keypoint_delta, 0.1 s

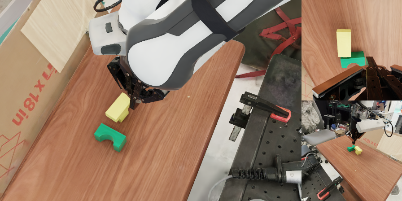R -31 753 384, -11 98 -18, 83 -1 -56, 0. Camera 863, 0 89 46, 100 0 0

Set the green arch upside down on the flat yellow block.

R490500488474503536541503491
